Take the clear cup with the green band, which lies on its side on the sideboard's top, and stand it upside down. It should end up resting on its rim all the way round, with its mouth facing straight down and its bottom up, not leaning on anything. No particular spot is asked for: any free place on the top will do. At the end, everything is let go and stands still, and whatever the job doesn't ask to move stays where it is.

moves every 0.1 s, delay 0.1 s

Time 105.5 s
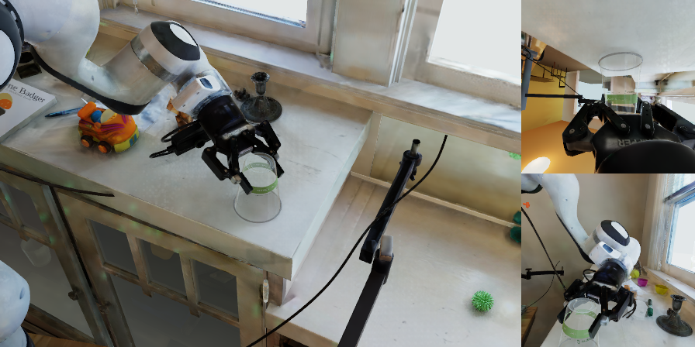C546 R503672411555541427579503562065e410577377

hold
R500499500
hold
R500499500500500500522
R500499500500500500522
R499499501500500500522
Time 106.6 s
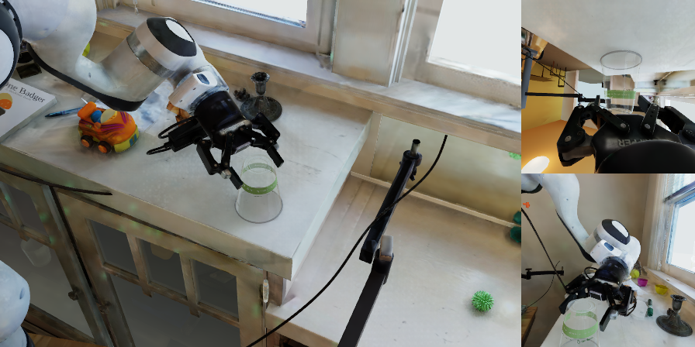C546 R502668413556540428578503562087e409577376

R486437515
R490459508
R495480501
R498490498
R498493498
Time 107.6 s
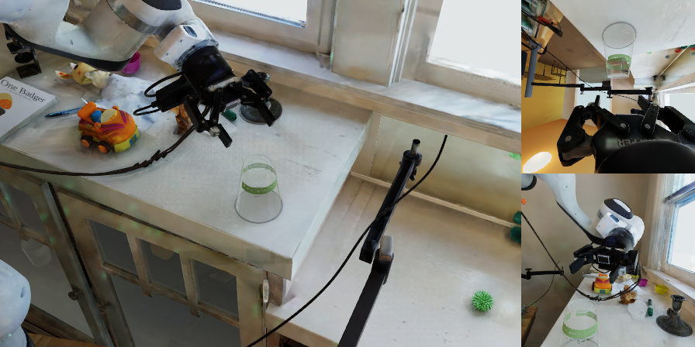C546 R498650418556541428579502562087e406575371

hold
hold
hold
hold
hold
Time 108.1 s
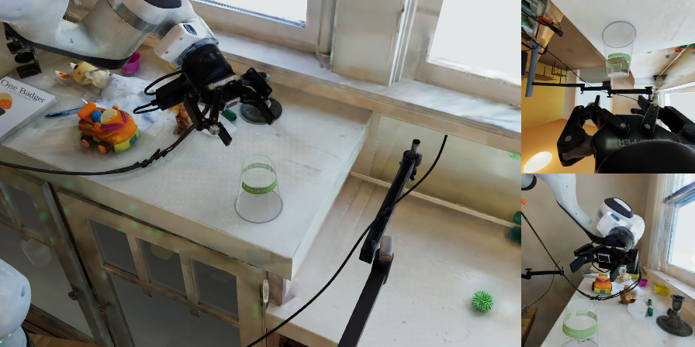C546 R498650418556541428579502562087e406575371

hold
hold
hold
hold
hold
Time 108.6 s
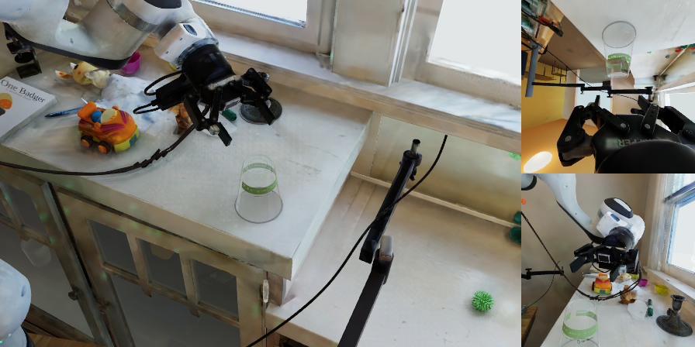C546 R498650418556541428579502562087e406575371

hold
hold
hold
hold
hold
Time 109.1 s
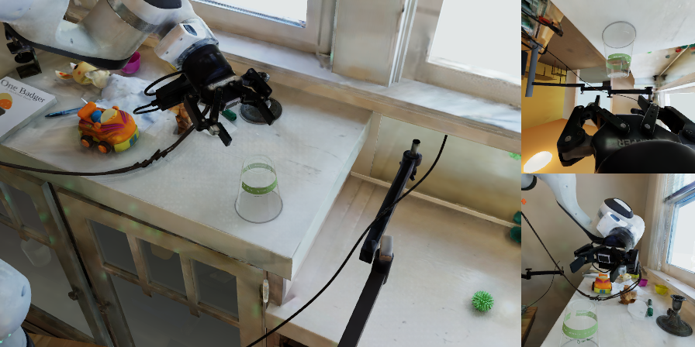C546 R498650418556541428579502562087e406575372

done
